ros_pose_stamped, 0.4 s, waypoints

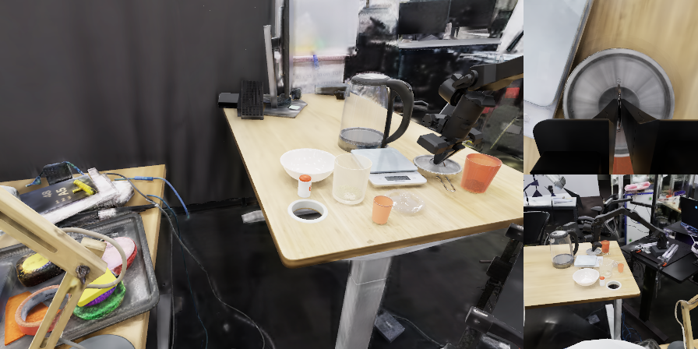R 529 -81 37, 22 6 -97, 20 -98 -1, 2. Camera -82 568 410, 85 -19 -48, -23 -97 -2
pose: {position: {x: 0.5288, y: -0.0815, z: 0.0367}, orientation: {x: -0.989, y: -0.098, z: -0.113, w: 0.017}}
gripper: {position: 0.0018}

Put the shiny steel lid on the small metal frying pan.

pose: {position: {x: 0.5285, y: -0.0816, z: 0.0387}, orientation: {x: -0.989, y: -0.098, z: -0.111, w: 0.018}}
gripper: {position: 0.0254}
